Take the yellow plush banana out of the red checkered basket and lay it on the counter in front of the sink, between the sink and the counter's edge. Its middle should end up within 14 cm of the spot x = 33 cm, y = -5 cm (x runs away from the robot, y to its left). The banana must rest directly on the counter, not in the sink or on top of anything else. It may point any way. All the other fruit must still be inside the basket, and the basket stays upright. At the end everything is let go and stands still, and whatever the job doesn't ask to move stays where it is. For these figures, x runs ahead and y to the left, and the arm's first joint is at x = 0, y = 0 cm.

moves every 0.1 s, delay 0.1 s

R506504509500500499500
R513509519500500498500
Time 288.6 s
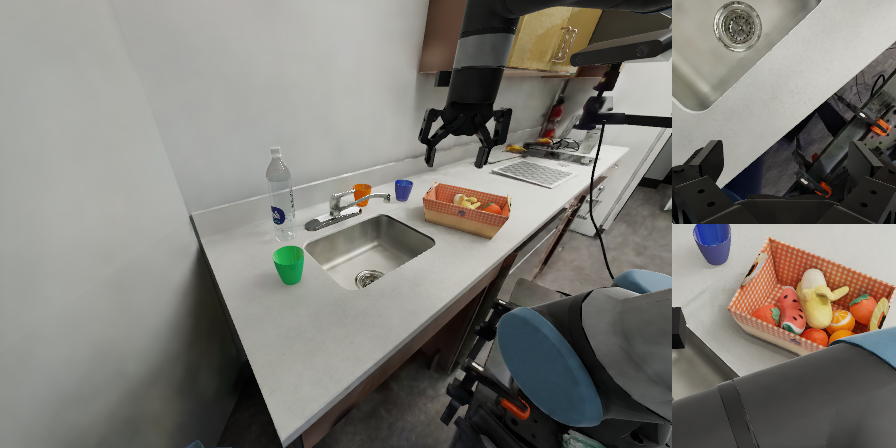C530 R557536363500600499599500489085

R523516533499500496500
R531522545499500495500
R539528556499500494500
R545532564498500493500
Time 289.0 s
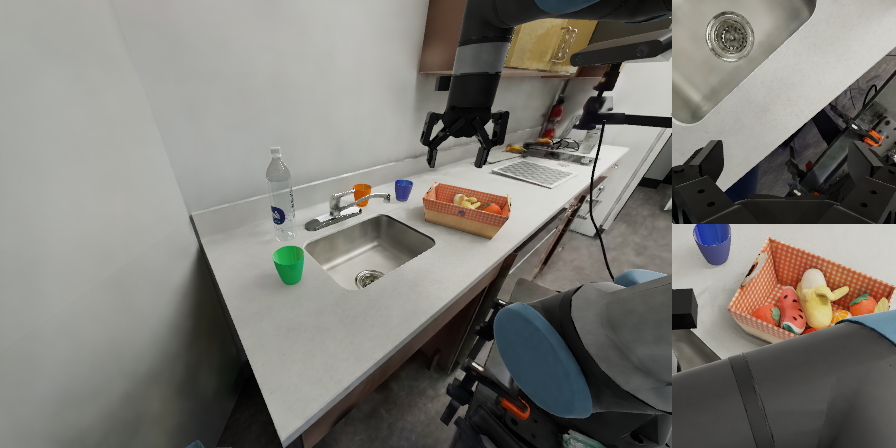C530 R561538370503600499599497489085

R549535570498499492500
R551537573498499492500
R552538575498499492500
R553538575499500492500
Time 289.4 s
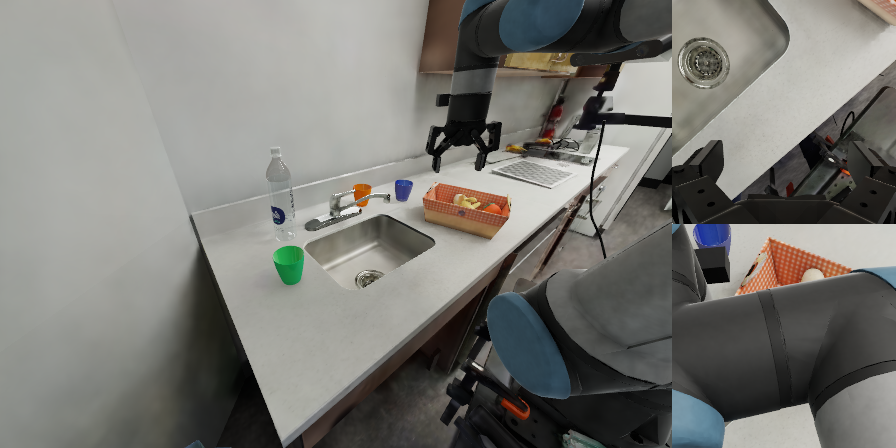C530 R572546386509600498599491490085

R553538576499500492500
R553537576499500492500
R553537576498500492500
R553537576498499492500
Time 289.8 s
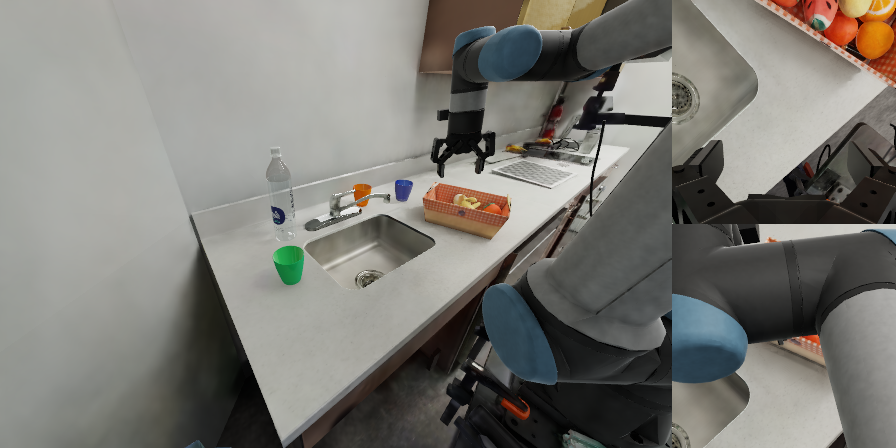C530 R583553402515599498598485490085

R553537575498499492500
R552537575498499492500
R549535570499500493500
R546532566499500495500
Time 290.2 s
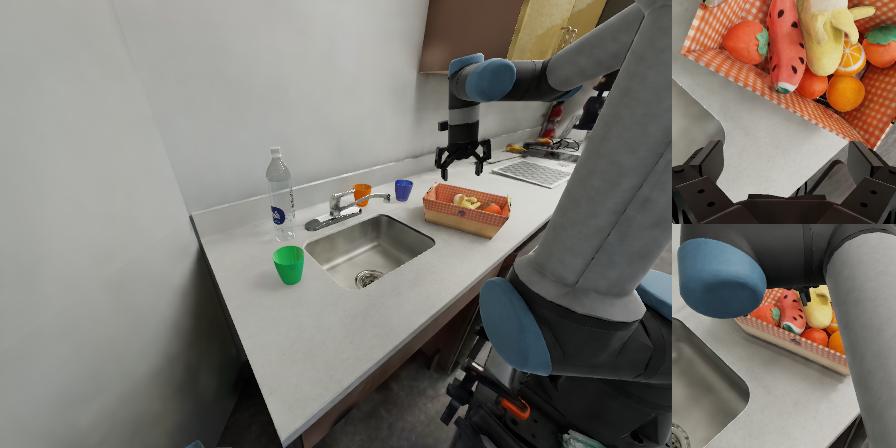C530 R596563423522598496597478491085

R540529557499500497500
R535525550
R528521540
R523517533
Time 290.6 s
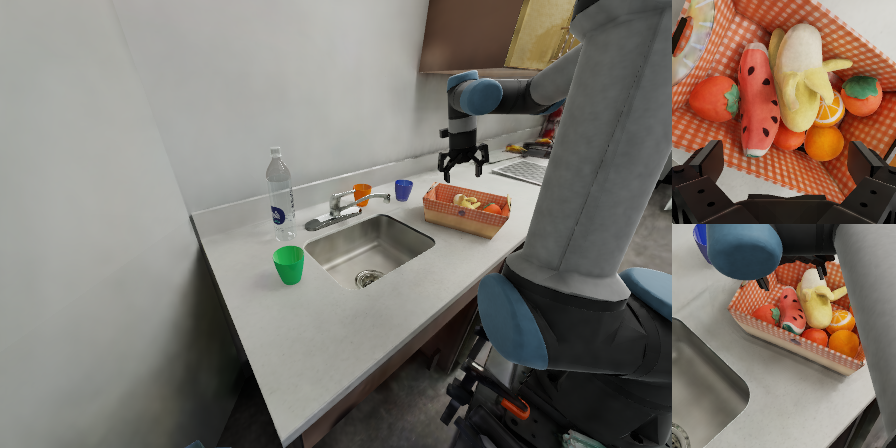C530 R606570438525597496596475491085

R516512522
R511509514
R506506507
R504504503
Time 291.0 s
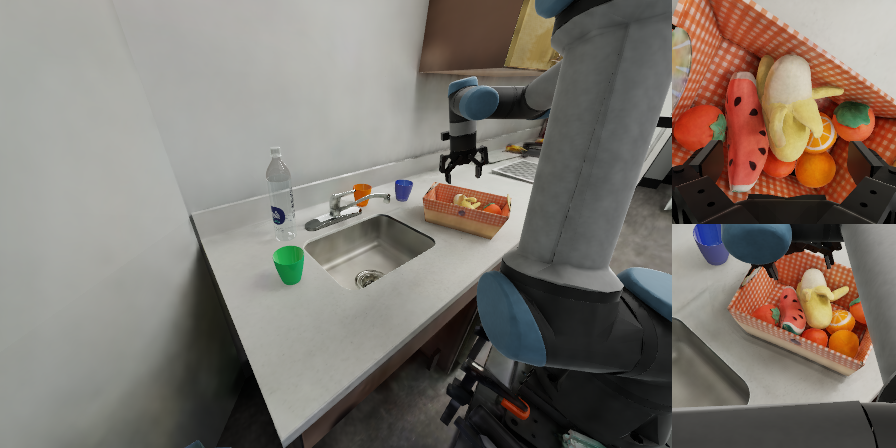C530 R610573444525597496596475491085

R502503501
R502502500
hold
hold
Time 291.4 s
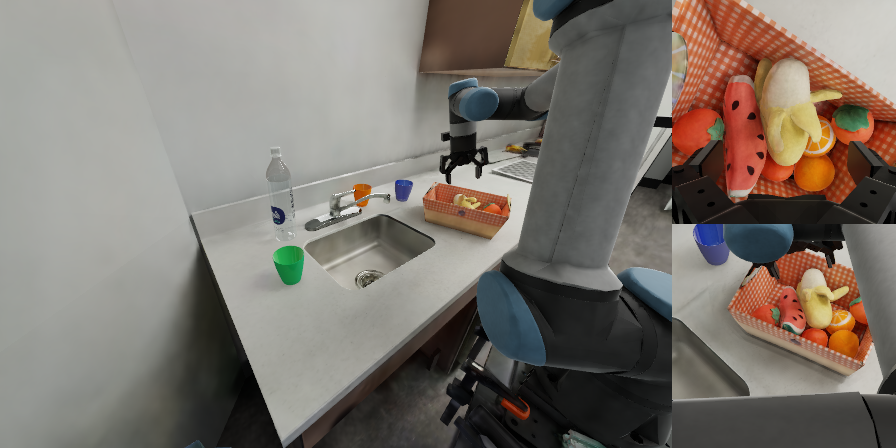C530 R611573444525597496596475491085

hold
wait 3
R503507500501501500483
R507515500501501500483
R511527499501502500483
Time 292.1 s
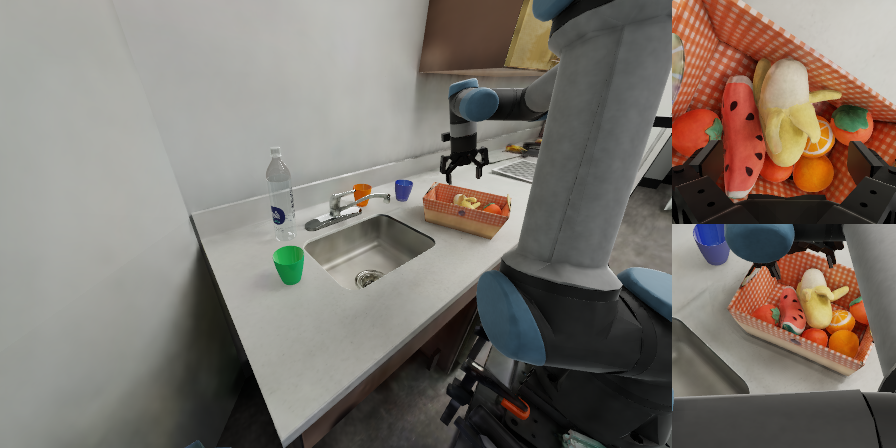C530 R612574445525597496596474491085

R515537498
R515543498
R515546497500502500500
R512543497
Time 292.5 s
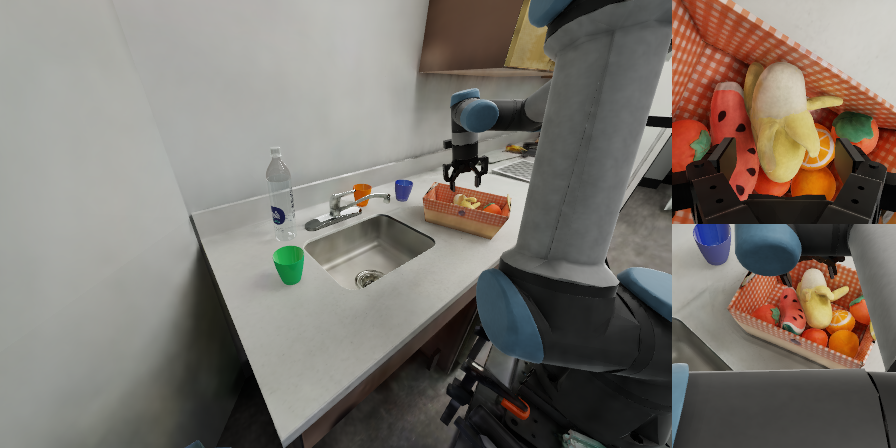C530 R615581445525597496596474489068

R510539497
R508531497
R506525497
R504517497
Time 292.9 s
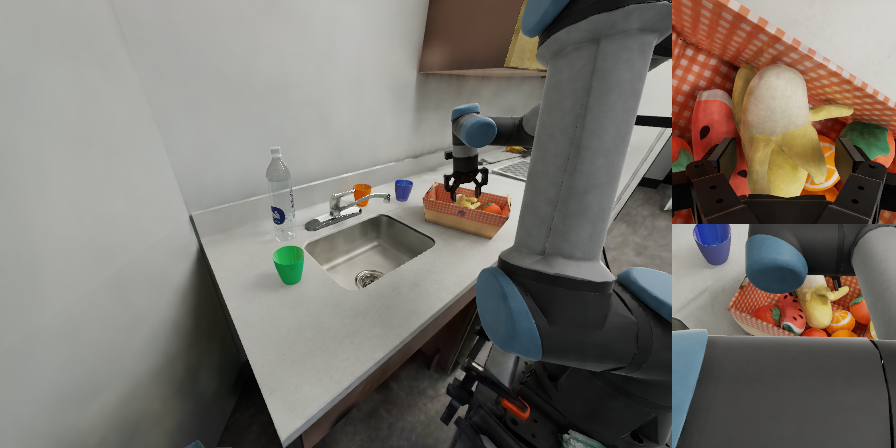C530 R618590444525597496596474488068

R502511497
R501506498
R500504498
R500502498
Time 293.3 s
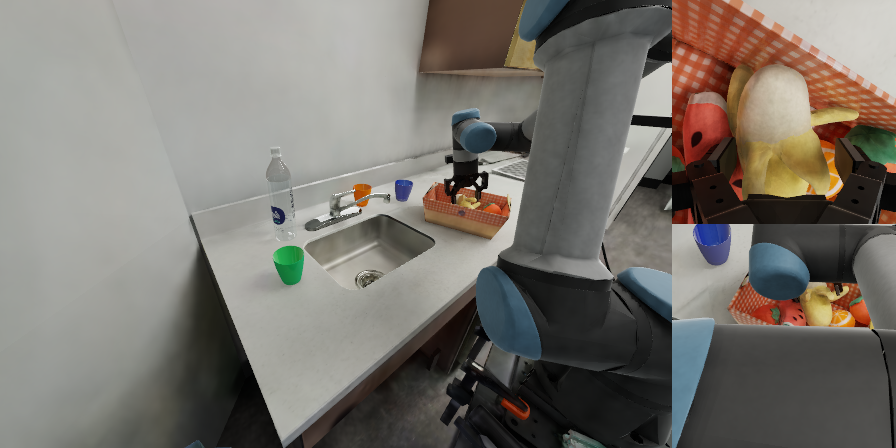C530 R618593444525597496596474488068

R499501499
hold
hold
hold
R500500500500500500460
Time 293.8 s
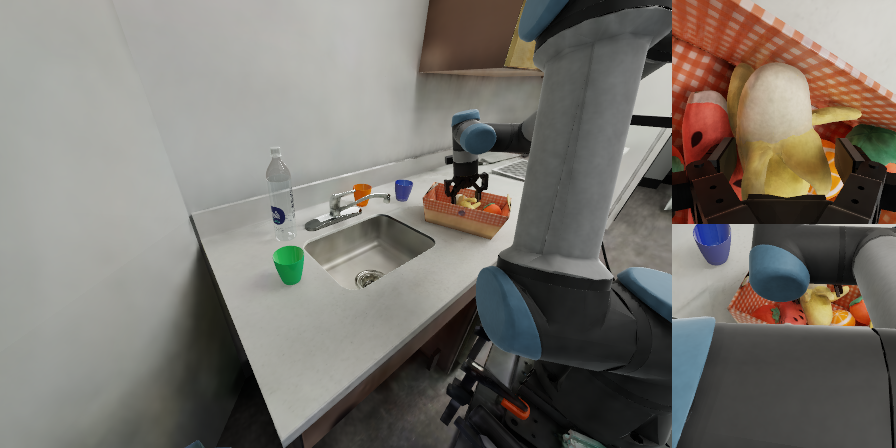C530 R618593444525597496596474488068

R500500500500500500460
R500500500500500500460
hold
R500500500500500500460
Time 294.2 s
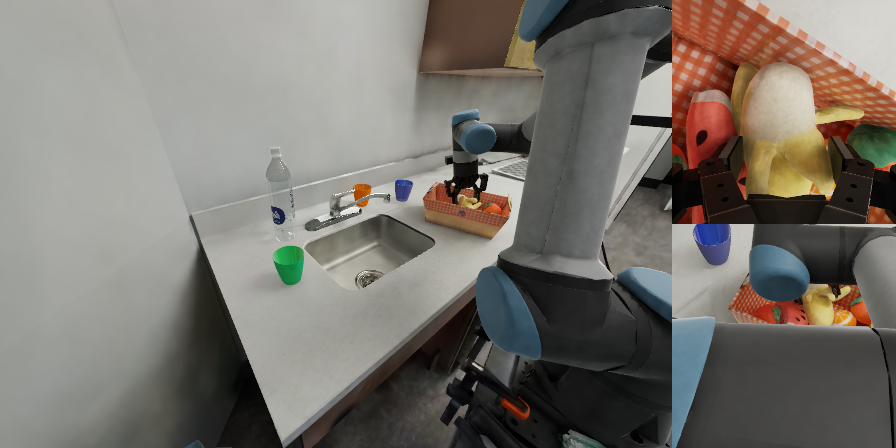C530 R618593444525597496596474488057

R500500500500500500460
R500500500500500500460
R500491500500500500460
R500482500
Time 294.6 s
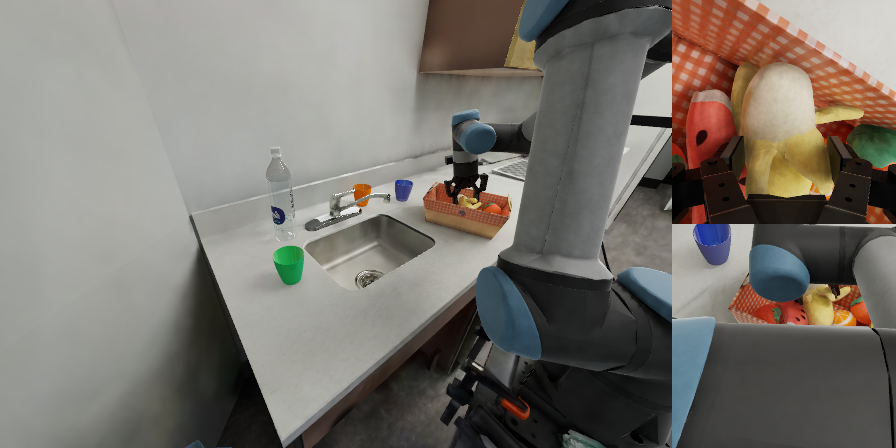C530 R618593444525597496596474488056

R499465500
R499450500
R493435492
R487424484
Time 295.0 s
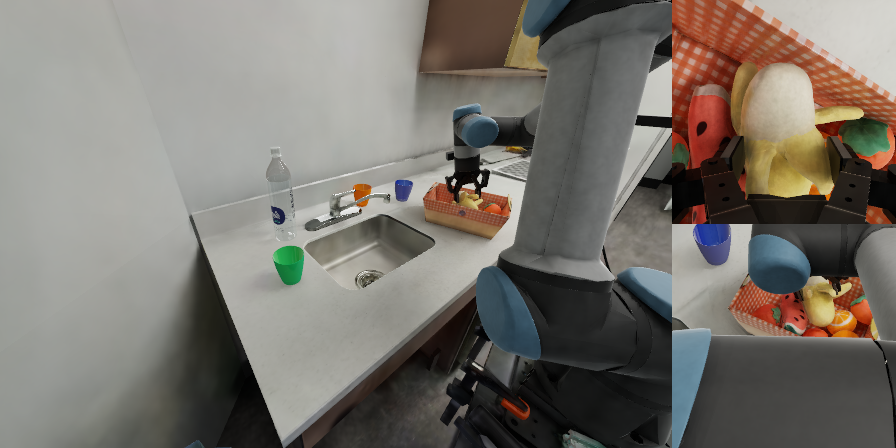C530 R618588443525597495596474488055

R475431467
R465440452501501499490
R455458439501504499490
R449473429501506499490
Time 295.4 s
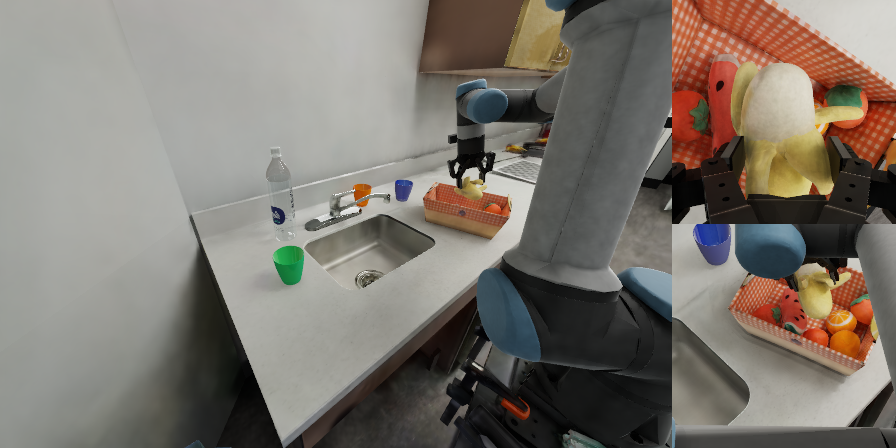C530 R613572437525597495596474488055

R446484424501508500490
R444491421501509500490
R444495420501509500490
R443497419501509500490
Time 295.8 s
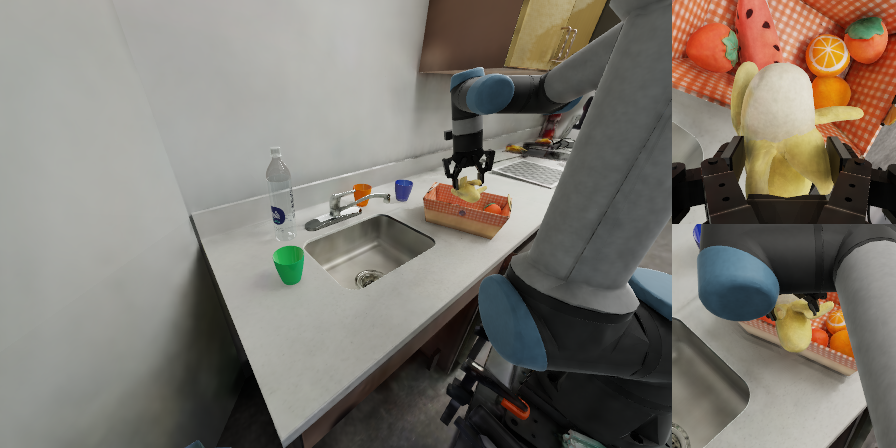C530 R601568419525597493595474483055

R443498419501510500490
R443498419501510500490
R444503419501510500490
R444508420501510500490
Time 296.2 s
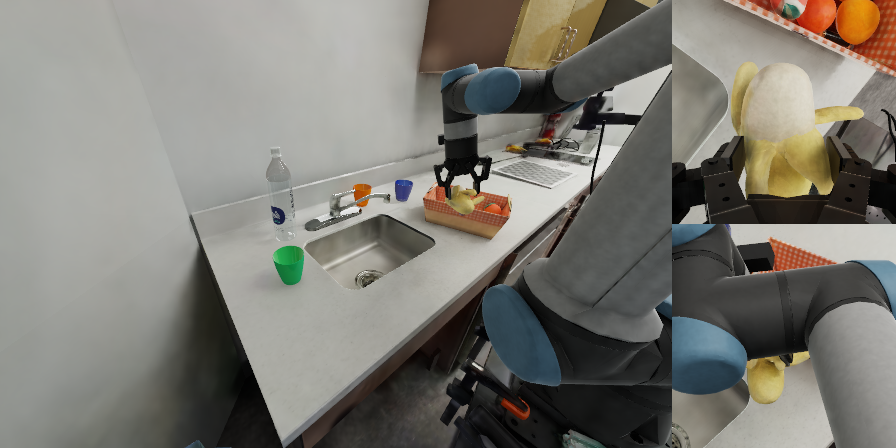C530 R588568402525597492593474476055

R448523424500509500490
R451536429500508500490
R460550441500506500490
R468561453501504500490
